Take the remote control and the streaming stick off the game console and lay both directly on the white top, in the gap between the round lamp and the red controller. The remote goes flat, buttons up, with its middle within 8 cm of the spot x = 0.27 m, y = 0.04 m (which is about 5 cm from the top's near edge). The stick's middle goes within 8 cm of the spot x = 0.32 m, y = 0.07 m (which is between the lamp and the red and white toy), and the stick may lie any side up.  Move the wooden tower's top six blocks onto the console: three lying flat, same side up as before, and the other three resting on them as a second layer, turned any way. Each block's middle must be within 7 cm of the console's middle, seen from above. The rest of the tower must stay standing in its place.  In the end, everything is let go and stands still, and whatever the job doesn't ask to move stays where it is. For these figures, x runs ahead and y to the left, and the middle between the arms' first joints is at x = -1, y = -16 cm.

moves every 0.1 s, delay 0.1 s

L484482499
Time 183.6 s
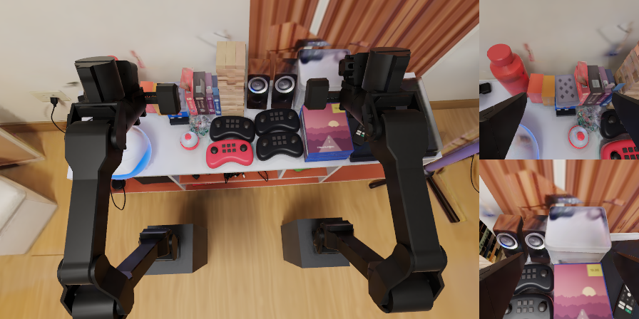C573 R555629338497564577600501504086 L442629333499562578600501501085

L468463497
L461452496
L462453496
L477472498
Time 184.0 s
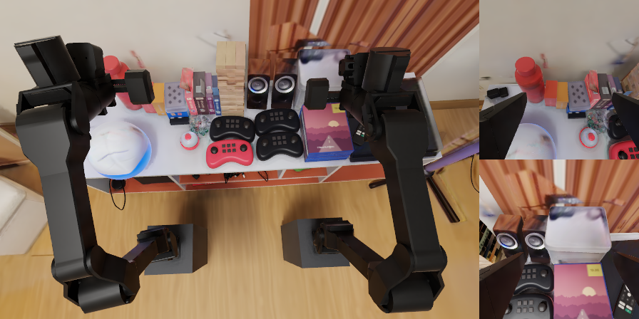C573 R555629338497564577600501504086 L427613333498563578600501502085

L493491500
hold
hold
hold
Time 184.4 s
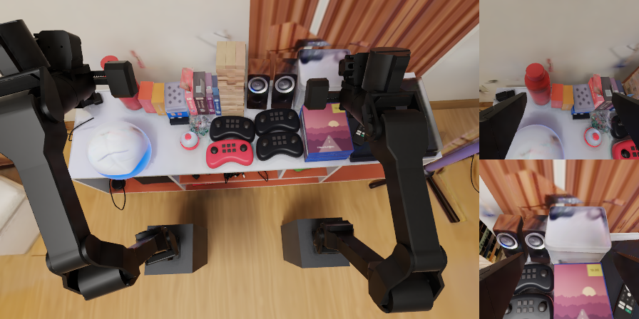C573 R555629338497564577600501504086 L425611332499563578600501501085

hold
R510510506498504500500
R538535519492514499500
R572568526485526499500
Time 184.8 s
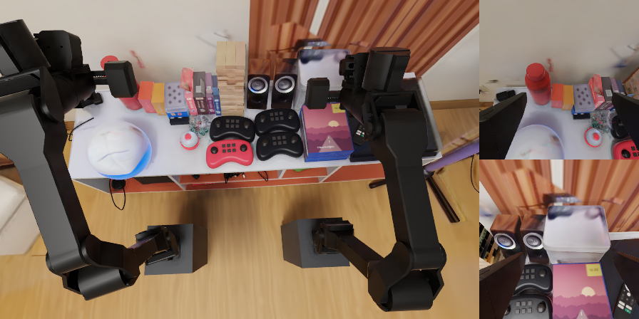C573 R560634341502566575600501497086 L425611332498563578600501501085

R597591519481533500500
R603598500480535501500
R590587484483531501500
R557558481488520501500
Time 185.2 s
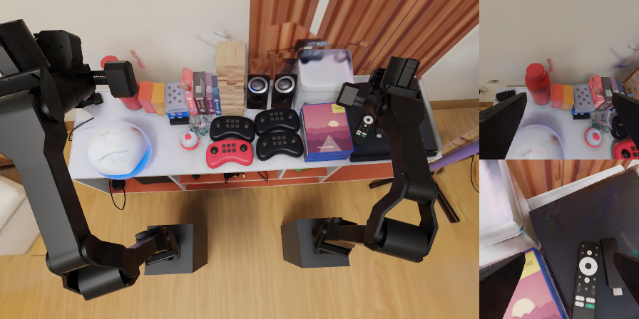C573 R599671341530583546588494453086 L425611332498563578600501501085

R522524490495508501500
R504504499
hold
hold
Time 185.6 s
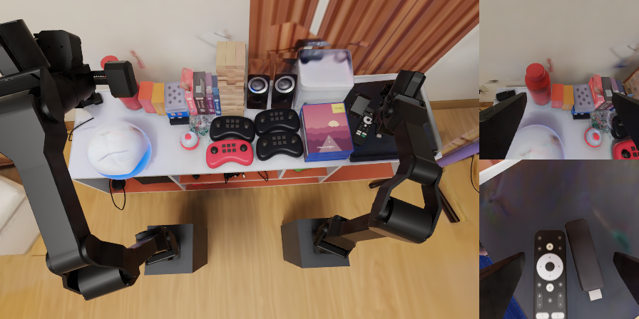C573 R604677339533585541585493447086 L425611332498563578600501501085

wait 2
R500501499
R500503498498500501500
R499504497497499502500
R500503497
R499503497498500501500
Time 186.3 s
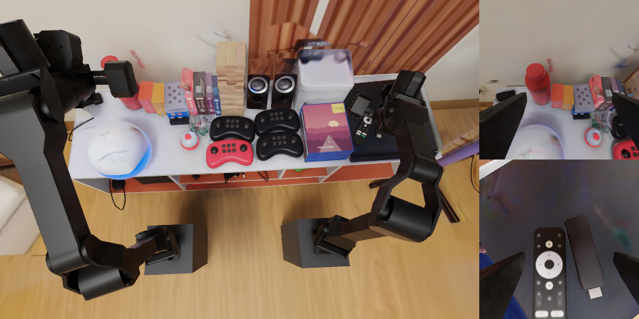C573 R604678338531587539585493448086 L425611332498563578600501501085

R499504496497500501500
R500504496
R499504497498499501500
R500504498
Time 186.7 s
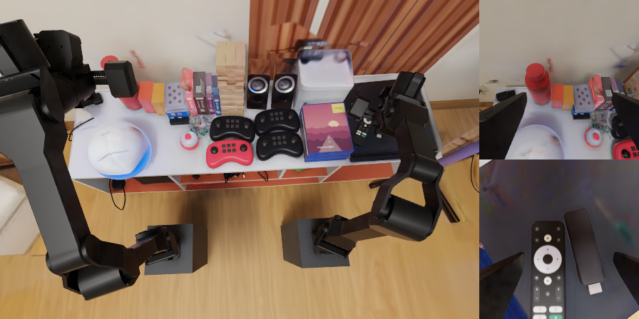C573 R604680337530588536585493448086 L425611332498563578600501501085

R500504500
R500505499
R500505500
R500505500
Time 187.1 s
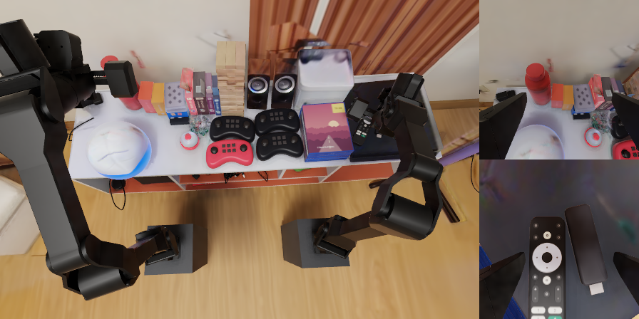C573 R604681337529589536586493449086 L425611332498563578600501501085

R500505500
R500505499
R500504499
R500502500
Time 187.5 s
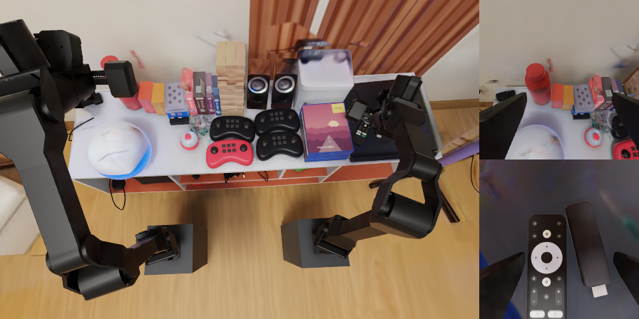C573 R604683337529589536586493449086 L425611332498563578600501501085

hold
hold
hold
hold
R500500500500500500460
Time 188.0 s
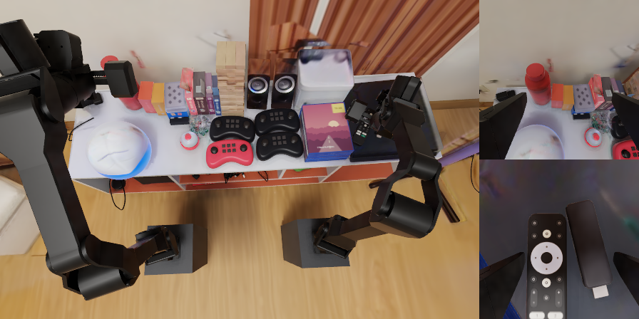C573 R604683337529589536586493449086 L425611332498563578600501501085

R500500500500500500460
R500500500500501500460
R500501499500501500460
R500479500500500500460
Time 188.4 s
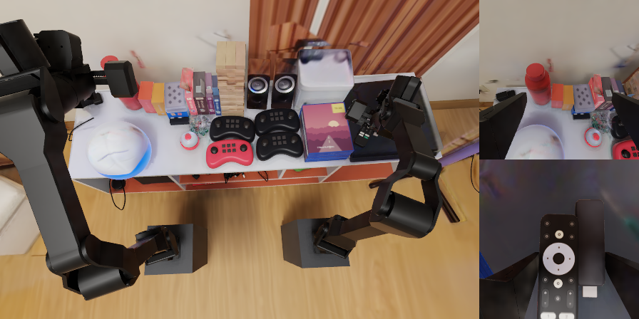C573 R604683337529589536585493449057 L425611332498563578600501501085

R500459499499500500460
R489451498501495500490
R478457494501491500490
R466463490500489500490
